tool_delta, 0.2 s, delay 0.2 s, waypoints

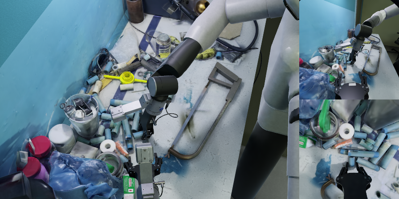R -29 1070 635, -23 97 -6, -27 -1 96, 30. L -24 951 473, -10 47 88, 99 0 11, 70. Camera 1090, 0 81 59, 100 0 0

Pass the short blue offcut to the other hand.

R495499511500500500501 L499500501502500499500
